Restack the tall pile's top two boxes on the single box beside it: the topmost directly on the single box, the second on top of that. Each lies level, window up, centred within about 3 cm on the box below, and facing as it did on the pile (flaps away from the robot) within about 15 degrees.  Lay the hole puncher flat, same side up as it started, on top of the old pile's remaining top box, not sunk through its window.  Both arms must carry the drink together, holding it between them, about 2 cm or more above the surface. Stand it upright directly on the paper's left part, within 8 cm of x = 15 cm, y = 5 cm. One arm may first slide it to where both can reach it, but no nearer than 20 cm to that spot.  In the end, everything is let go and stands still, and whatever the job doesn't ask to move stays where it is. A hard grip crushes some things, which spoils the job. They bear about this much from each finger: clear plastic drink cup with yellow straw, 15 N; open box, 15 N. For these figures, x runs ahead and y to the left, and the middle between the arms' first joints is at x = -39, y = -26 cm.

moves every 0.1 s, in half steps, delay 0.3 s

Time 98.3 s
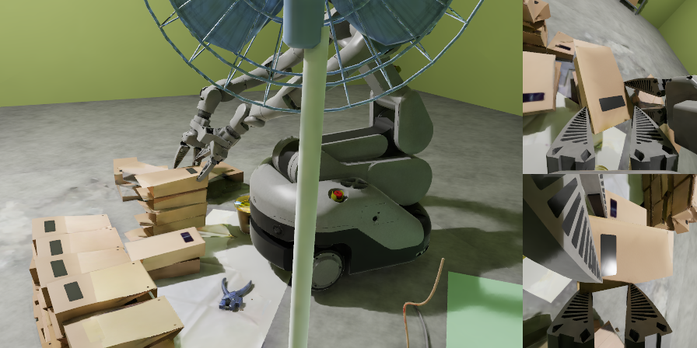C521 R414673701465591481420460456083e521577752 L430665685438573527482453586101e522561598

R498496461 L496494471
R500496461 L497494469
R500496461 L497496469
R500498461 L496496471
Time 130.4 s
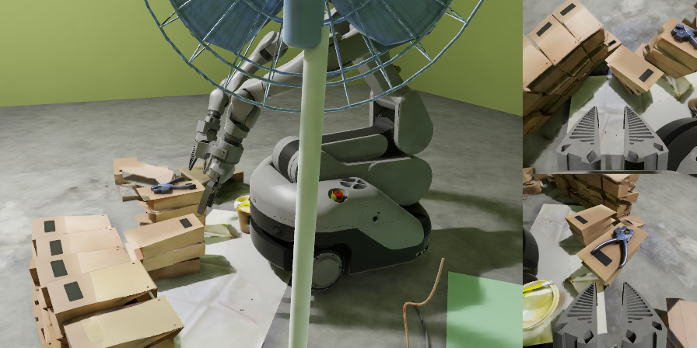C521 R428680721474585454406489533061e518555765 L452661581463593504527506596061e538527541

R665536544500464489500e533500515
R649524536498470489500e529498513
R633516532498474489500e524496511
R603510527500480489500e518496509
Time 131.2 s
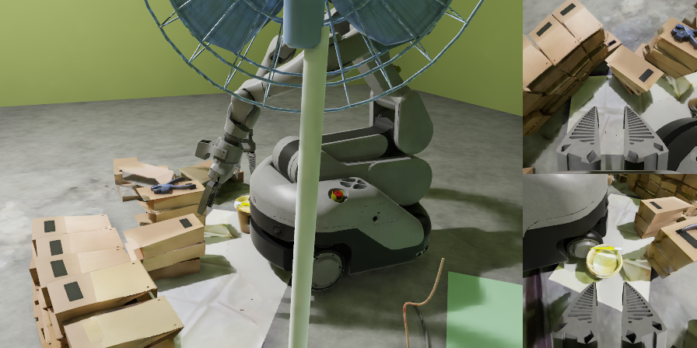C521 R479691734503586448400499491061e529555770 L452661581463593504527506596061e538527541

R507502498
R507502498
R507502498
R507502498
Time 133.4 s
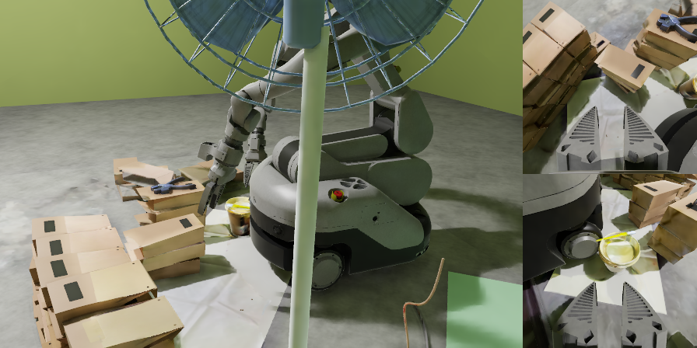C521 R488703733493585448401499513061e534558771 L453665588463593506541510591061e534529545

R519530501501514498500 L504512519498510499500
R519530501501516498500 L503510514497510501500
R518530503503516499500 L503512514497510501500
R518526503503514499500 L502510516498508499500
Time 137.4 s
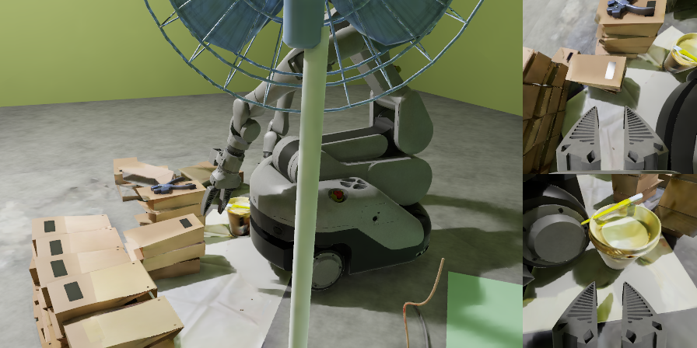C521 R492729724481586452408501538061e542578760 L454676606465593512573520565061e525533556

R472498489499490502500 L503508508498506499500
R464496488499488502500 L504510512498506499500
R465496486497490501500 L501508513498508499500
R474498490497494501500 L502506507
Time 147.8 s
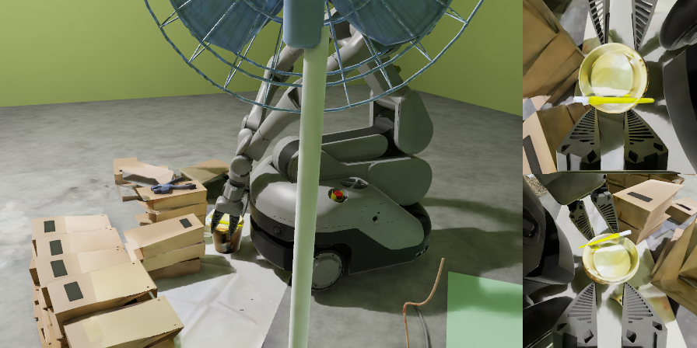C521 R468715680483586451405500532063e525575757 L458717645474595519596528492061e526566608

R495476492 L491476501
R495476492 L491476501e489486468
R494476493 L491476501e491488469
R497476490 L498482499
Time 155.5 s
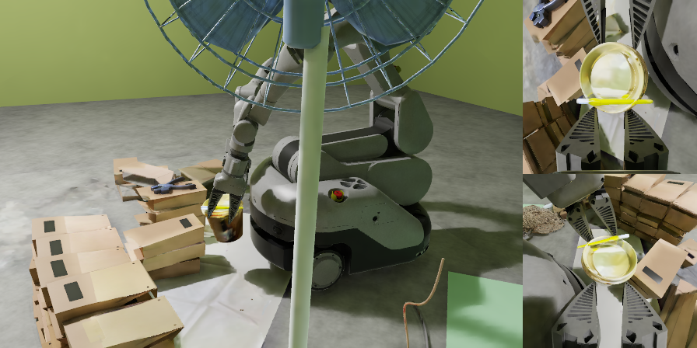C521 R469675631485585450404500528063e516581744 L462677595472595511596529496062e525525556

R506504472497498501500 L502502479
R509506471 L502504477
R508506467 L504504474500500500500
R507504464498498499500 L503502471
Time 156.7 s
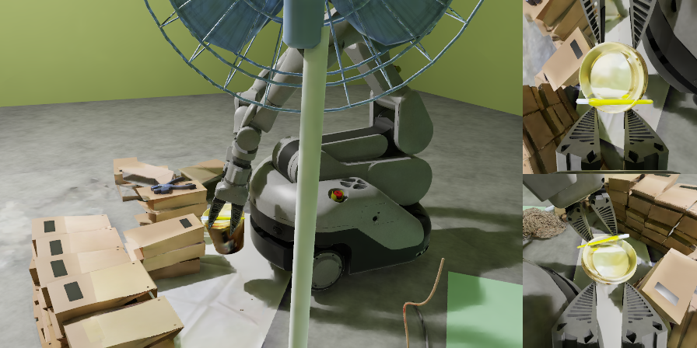C521 R471677615486585449404500526063e514588730 L465679579471595507596529497062e529524550

R511508466 L506506472
R510506469497498501500 L507506475498500499500
R510506469 L507508477
R508508467 L507510475
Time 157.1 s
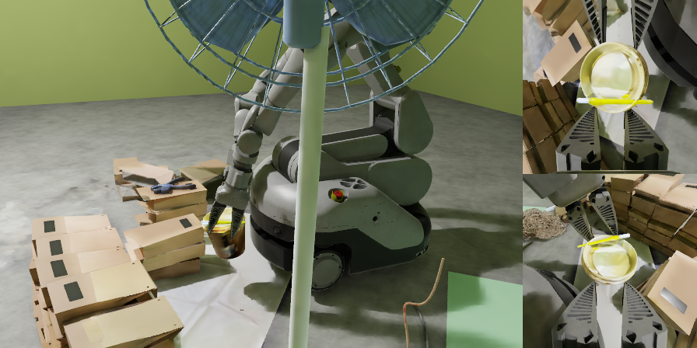C521 R472679610486585449403500526063e514590726 L465680573471595507596529498062e530525549

R509508465 L511510472498500499500
R509508465497498501500 L512512475
R507508464 L510512474
R508506469 L509510478500500500500
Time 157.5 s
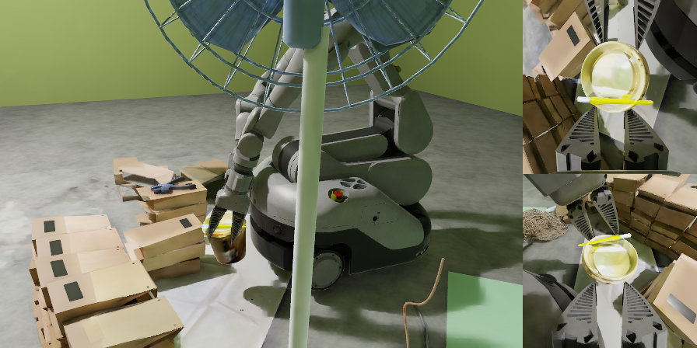C521 R473681605486585448403500525063e514591721 L466682568471596506596529498062e531525547

R508506469 L510512478
R508508469498496499500 L511514476497500501500
R510510468 L512514475
R509508465 L512514475
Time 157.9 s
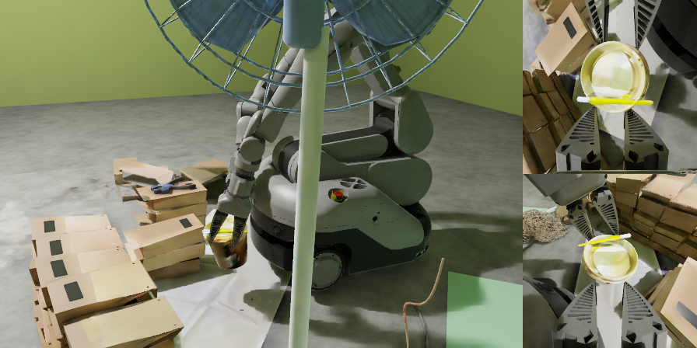C521 R474683600486584448403500525063e514593717 L468683563471596505596529499062e533526546

R511510466 L510514474
R510508469 L511512476
R510510469 L510514478
R510512469 L511516476500500500500e499508502
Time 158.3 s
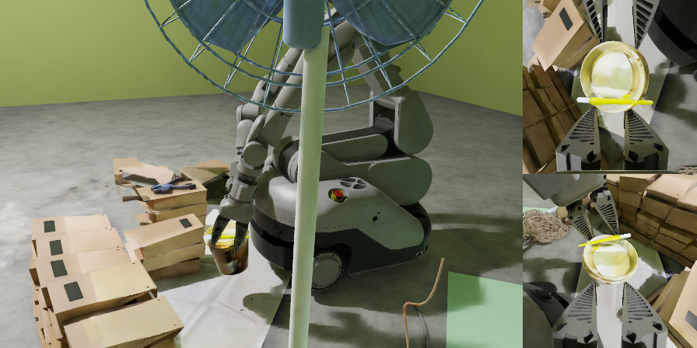C521 R476685594487584448403500524063e514593712 L469686558471596504596529499062e534528545

R510512468 L514516475
R510512469497498501500 L510514478498500499500
R510512469 L507514477
R511512472 L512516479
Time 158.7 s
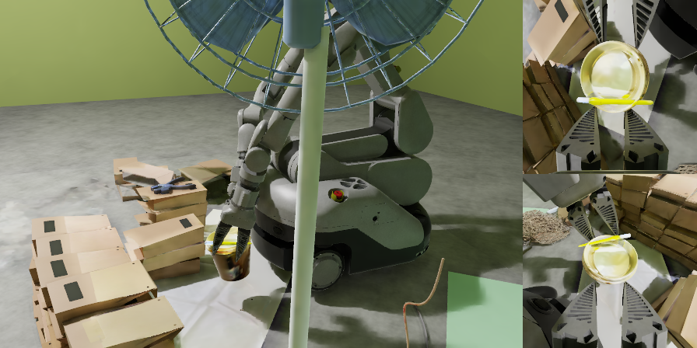C521 R477687589488584447403501524063e515594707 L471688552471595504596530499062e535529544

R511512470 L512516479
R512512468 L513518477
R514512469 L514518475498500499500
R514512469497496501500 L516518476
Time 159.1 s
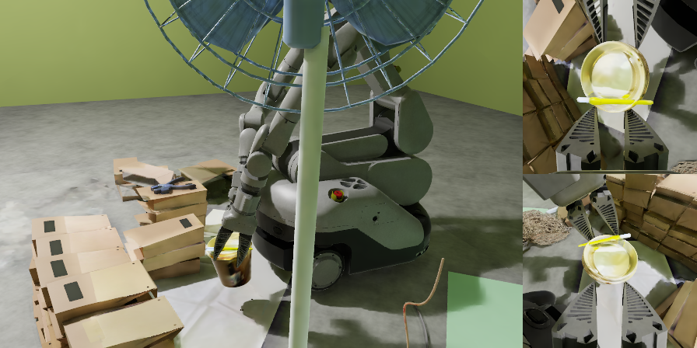C521 R478690585487584447403500523063e516595703 L472690548470595503596530499062e535531544

R512510475 L513516482
R513508473 L512516481
R511510470 L512516479
R514512469 L516518476500500500500
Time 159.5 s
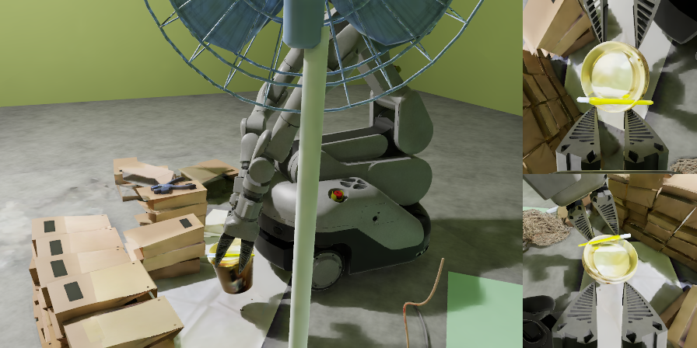C521 R480693580488584446403500523063e518595698 L474693543470596502596530499062e536533544

R514512469 L516518476
R513510473 L513516482
R510510474 L513518482499500497500
R511514472 L513520482
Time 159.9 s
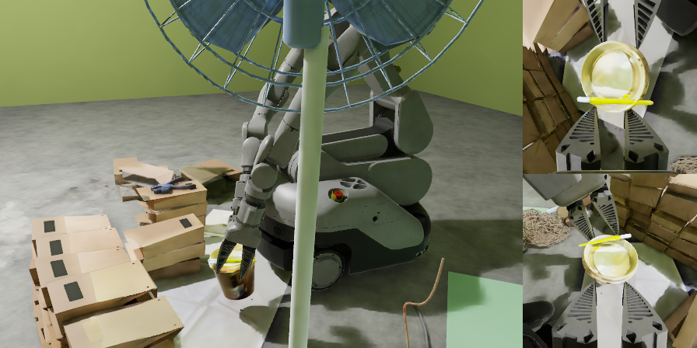C521 R481695576488583446403500523063e519595694 L475696539470595502595530500062e537536544

R511516472 L514520480
R513516473 L514520480
R513516473 L512522479
R513516473499496502500 L512522481498500499500
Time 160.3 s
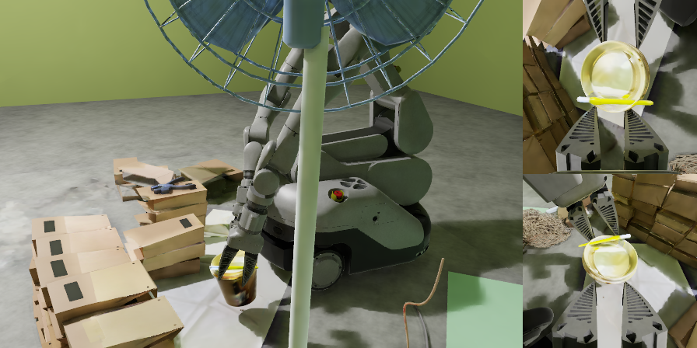C521 R483698571488583446403500523063e521594688 L477699534470596501596530500062e537539544

R507510481 L511516489
R506510485 L508516495
R505516487 L505520493
R508518486 L507522494
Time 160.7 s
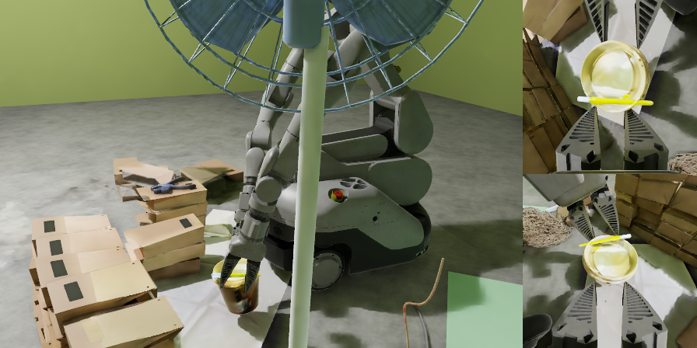C521 R484702567488583446402500522063e523593683 L479702530471596500596529501062e538543545

R507516488 L506522496
R507514488 L506520496
R505510491 L506516500
R505510493 L506514502
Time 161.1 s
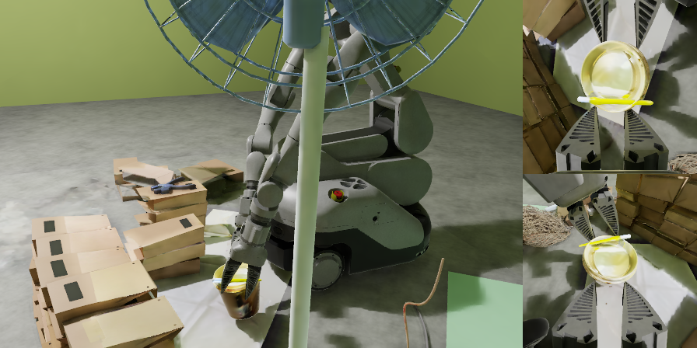C521 R485705565488583446402500522063e524593679 L479705528471596500596529501062e538546546

R501512496 L503514503
R503512497 L502516505
R503510497 L502514505
R503510497 L502514505
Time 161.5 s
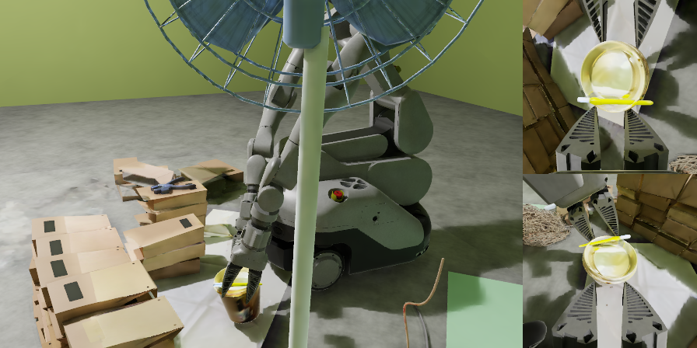C521 R485707564488583446402500522063e526592676 L480708527471596500596529500062e538550548

R503508497 L503512503
R503508497 L503512503
R501508496 L502512505
R501508496 L502512505
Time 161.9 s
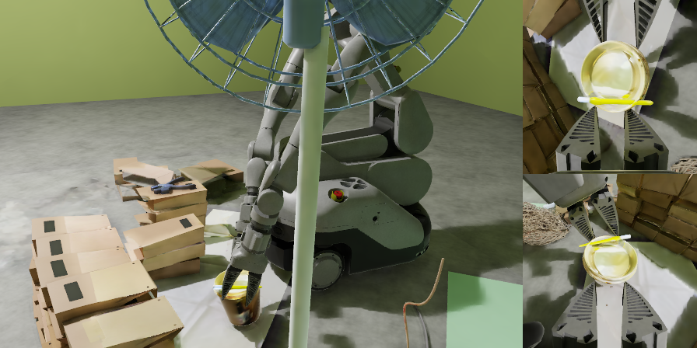C521 R485709564488583446402500522063e527591674 L480710527471596500596529500062e538552549

R503506497 L504512506
R503508497 L505512504
R503508497 L505512504
R503506497 L505512504
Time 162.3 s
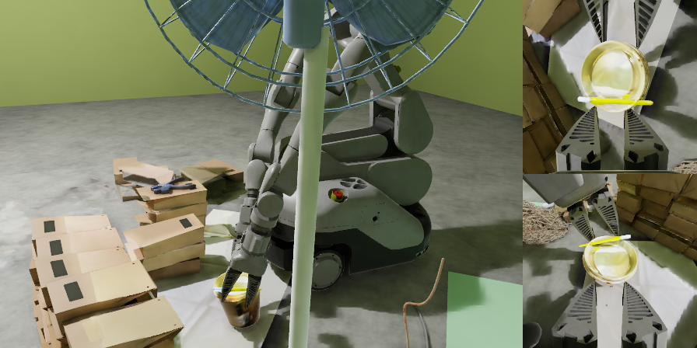C521 R485711564488583446402500522063e528590671 L479712527470596500596530500062e538555551

R503506497 L507512505
R503510499 L505512508
R503506499 L503508508
R503502497 L504506506
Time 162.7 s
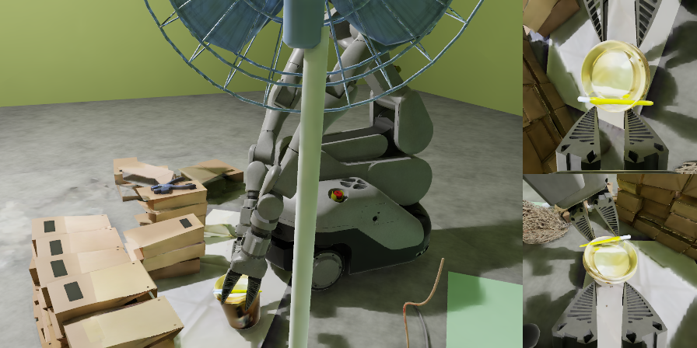C521 R485712564488583445402500522063e529589669 L479713527470595500595530500062e538557552

L504504506
L503504508
L503502508
L503502508
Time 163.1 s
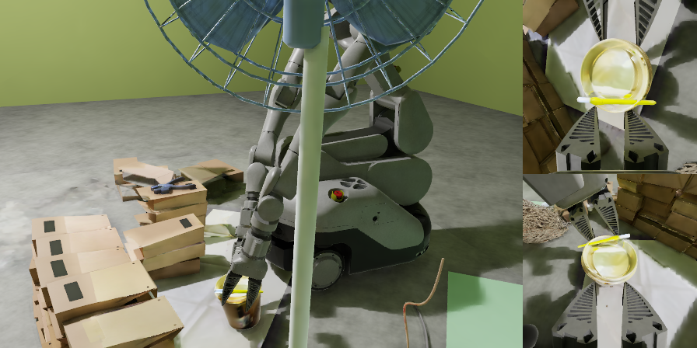C521 R485713564488583446402500522063e530588666 L480714527470596500596530500062e538558553

L502502507
L502502505
L500502504
L500502504
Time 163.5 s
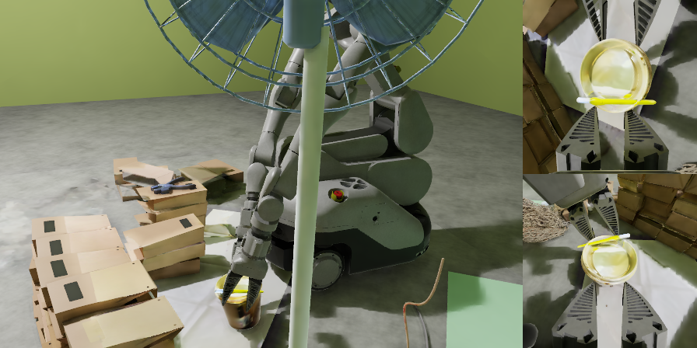C521 R485714564488583446402500521063e530588666 L480714527471596500596529500062e538558553

L502502505
L502502505
L500500504
L500500504
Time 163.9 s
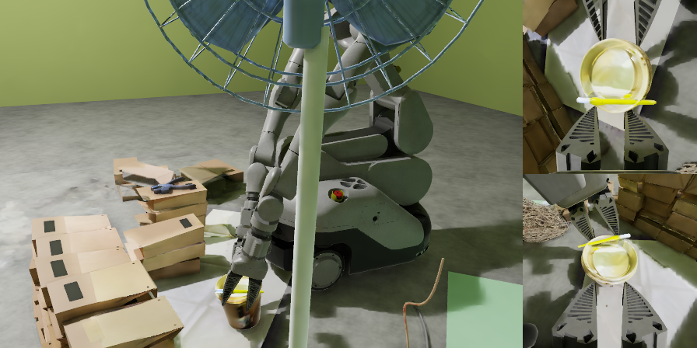C521 R485714564488583446402500521063e530588666 L480714527471596500596529500062e538558553

L500502504
L500500504
L500500504
R502498501 L500500500
R501496503 L500500494
R502498507 L501502492
R505504515 L501502492
R505506515 L501500492
R502508516 L502500490
R501508515 L502498490
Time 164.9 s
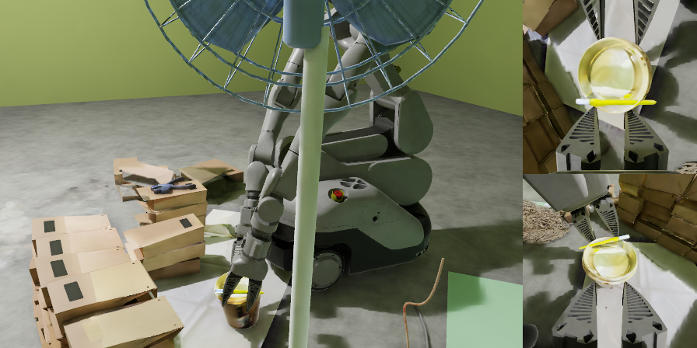C521 R485712563488582445402499520063e529589669 L480714526471596500596529500062e538559554

R500506517 L504498489
R500500522 L505488482
R501494524 L503478475
R501494526 L503476469
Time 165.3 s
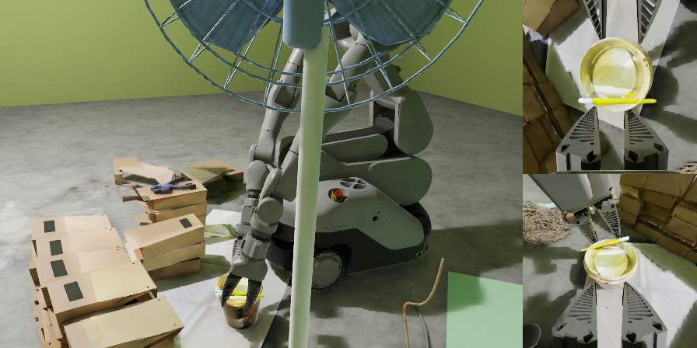C521 R486711563488582444402499520063e528591672 L480714525471596501596529500062e538560554

R499494525 L505478470
R499494525 L506478472
R497492525 L506476472
R499492525 L505476470
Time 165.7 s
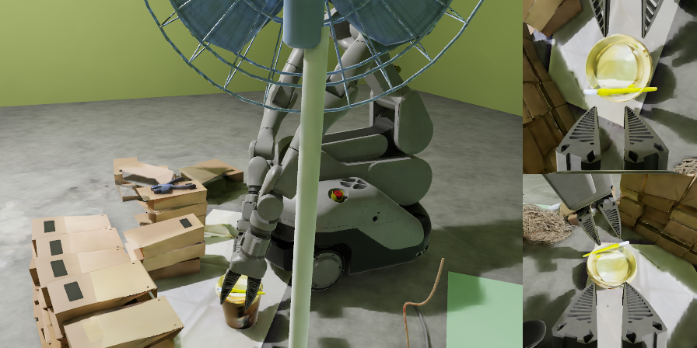C521 R487707564488582444402499519063e526593677 L479711524470595502595530501062e538557551

R497488525 L504474472
R497486525 L506470472
R498486523 L506468474
R500486523 L504468472
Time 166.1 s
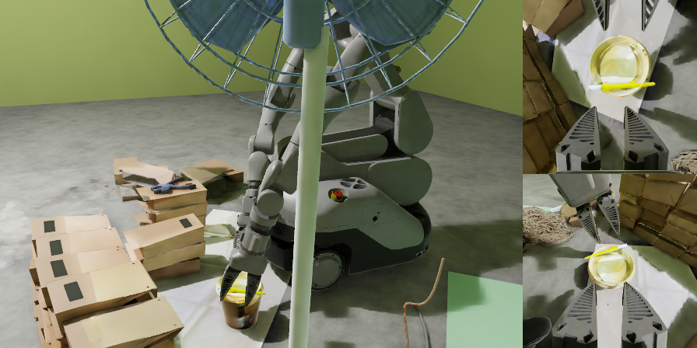C521 R487703565488582444402499519063e524594682 L479706522470595502595530501062e539552548

R498484523 L504470472
R498484523 L504470472
R498488521 L506472474
R499500519 L504484478
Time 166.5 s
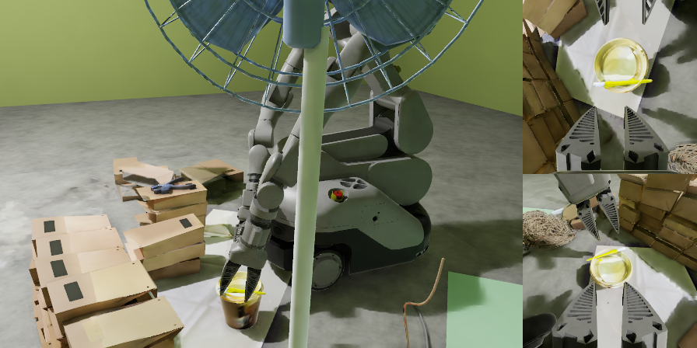C521 R487698566488582444402500520063e522595686 L479701520470595502596530501062e539546545

R497508518 L505494481
R497510518 L508500484
R496510516 L508500484
R496512516 L508502484
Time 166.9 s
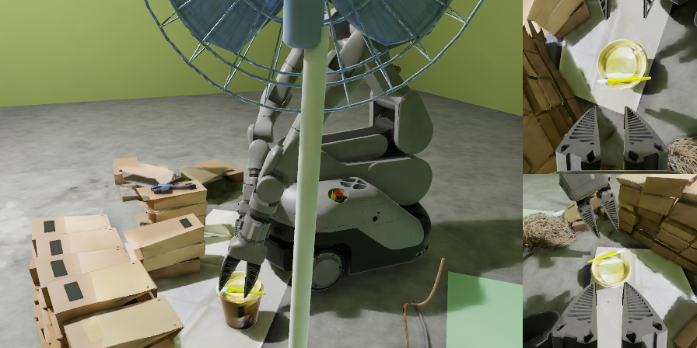C521 R487694567488582444402499520063e521595688 L479696519470595502595530501062e540542542

R496512516 L508502484
R498508512 L507500488
R500504506 L505502493
R500502504
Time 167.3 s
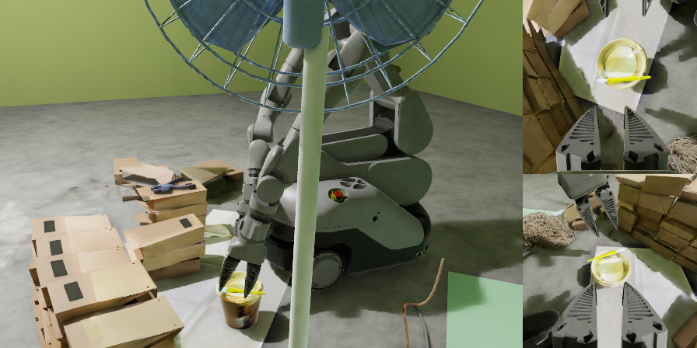C521 R487694568488582444402500520063e521595689 L479696518470595501596530500062e540542542

hold
hold
hold
hold
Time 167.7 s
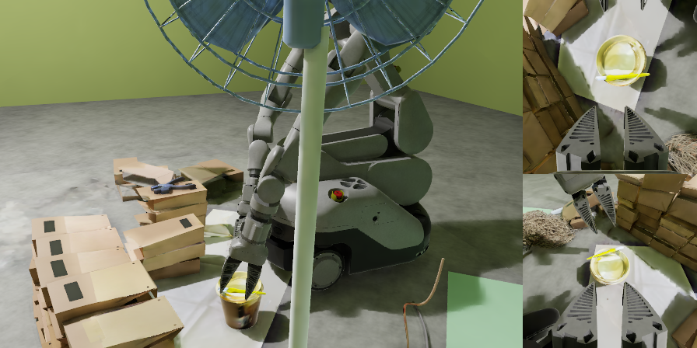C521 R487695569488583445402500521063e521595689 L480696516471596500596529500062e540542542

hold
hold
hold
hold
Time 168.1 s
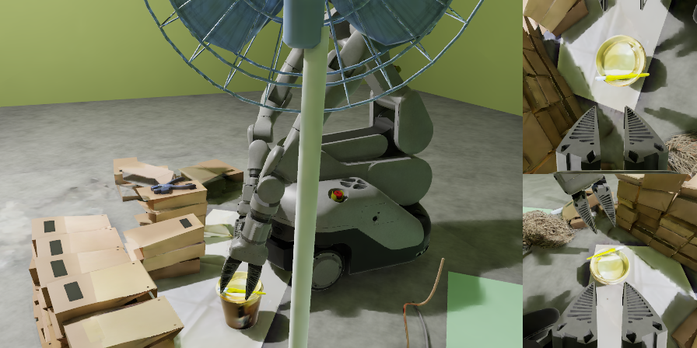C521 R487695569488583445402500521063e521595689 L480697517471596500596529500062e540542542

hold
hold
hold
hold
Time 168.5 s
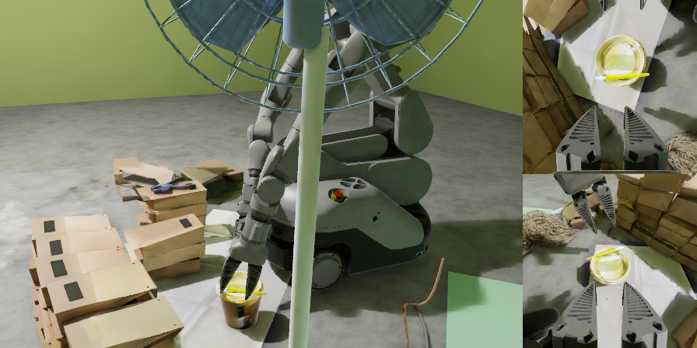C521 R487695569488583445402500521063e521595689 L480697517471596500596529500062e540542542

hold
hold
hold
hold
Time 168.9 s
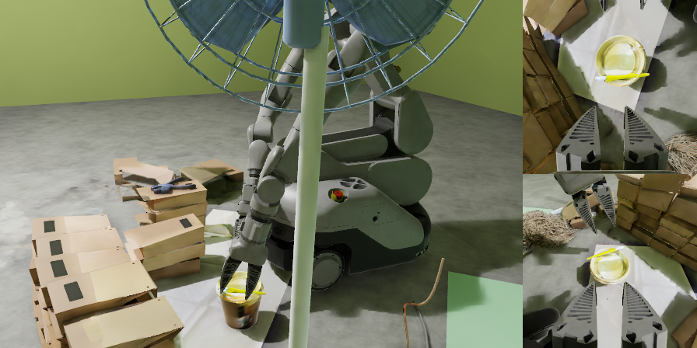C521 R487695569488583445402500521063e521595689 L480697517471596500596529500062e540542542

done
